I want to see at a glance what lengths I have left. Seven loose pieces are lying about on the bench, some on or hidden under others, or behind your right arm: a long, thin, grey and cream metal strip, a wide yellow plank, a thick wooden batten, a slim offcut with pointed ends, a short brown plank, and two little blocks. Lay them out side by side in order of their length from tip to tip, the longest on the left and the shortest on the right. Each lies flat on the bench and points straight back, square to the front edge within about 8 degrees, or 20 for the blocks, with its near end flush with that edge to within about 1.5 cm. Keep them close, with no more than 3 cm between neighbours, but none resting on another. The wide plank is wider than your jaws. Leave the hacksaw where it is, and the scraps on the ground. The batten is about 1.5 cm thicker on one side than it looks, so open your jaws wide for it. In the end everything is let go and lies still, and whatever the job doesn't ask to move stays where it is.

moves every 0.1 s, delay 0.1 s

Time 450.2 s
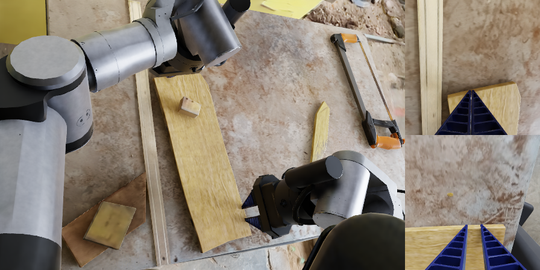C557 R610677280508600503522501403023e664605248 L565676357517595525594477525003e503608300

R478501482499507500500 L503501496
R482501485499504500500 L502501497
R491501492 L501501498
R496501496e500494503
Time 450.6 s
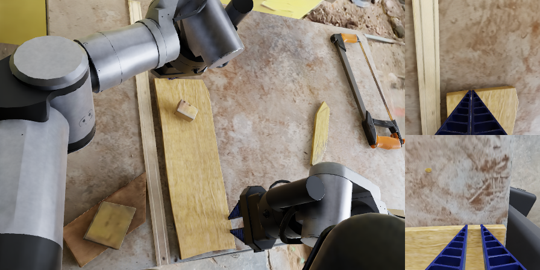C557 R603677276508600502515501401023e661606252 L565676356517596524595478523003e504608300

R500501498e502492501
R501500497
R501501497
R501501498
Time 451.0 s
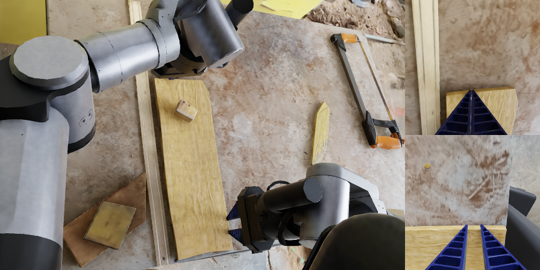C557 R603677275509600502515501401023e661605253 L566676356517596524595478523003e504608300

hold
hold
hold
hold
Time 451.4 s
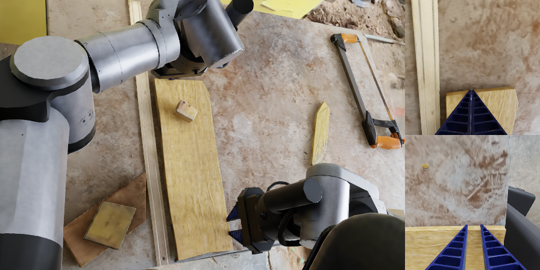C557 R603677275509600502515500401023e661604253 L566676356517596524595478523003e504608301

R505484501 L496486501
R509469503 L492473503
R520456515502497499500 L483456506503502500505
R529451521502493499500e514455487 L476448505504503501505
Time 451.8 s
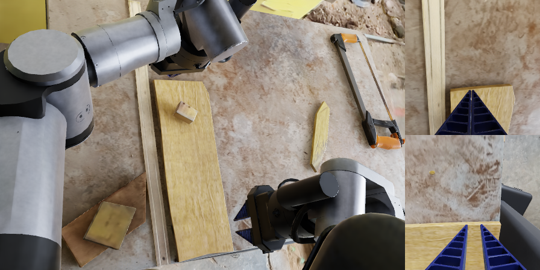C557 R606669275508600500516499401023e663598252 L563669356516596523595479523004e500605301

R542465533504486498510e514461481 L466456499508505502516
R548482541506480496510 L460467494511507502515
R551495542504479495515 L452480488512509504525
R551499542504478496510 L452484486514510505518
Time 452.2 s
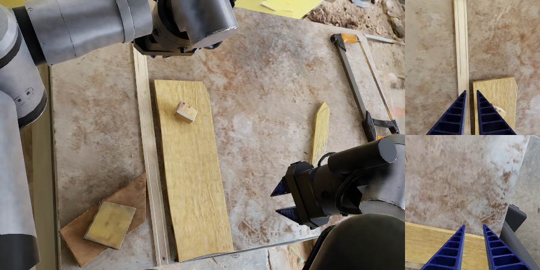C557 R625657291512599509545503411036e668586245 L546653354515593534597480511026e480600299

R552500542504478496514 L448486484515510505529
R552500541504478496510 L447485484515511504521
R552500542504478496514 L445484484515511505530
R553501541504479495509 L446484484516511505520
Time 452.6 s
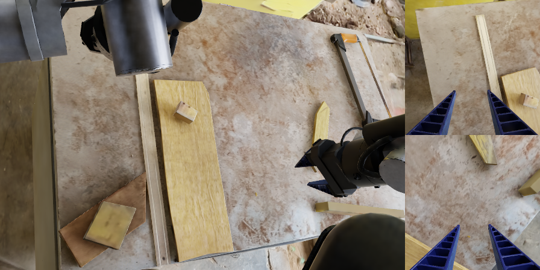C557 R646657308513597520574504432053e670585242 L523648348515585551599487493062e455594286

R553501541504479495514 L446484484516511505529
R552501541504478496510 L445486483515510506520e453449432
R550506542504479496513 L453488485512509506523e473433437
R548511542503480497508 L461491486510508505514
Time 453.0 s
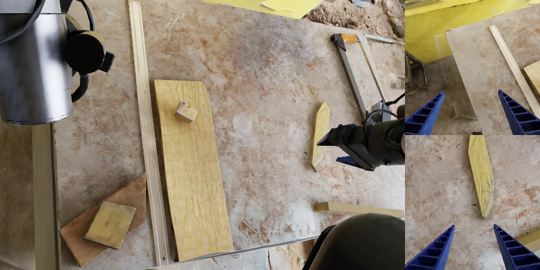C557 R665657323511595529591502458068e669587243 L504643343517575564598495479093e438580267

R532524532502488498506 L478495492506504503508
R520533522501497499500 L492502494
R506524509e492518511
R503509502e497510503 L501498501
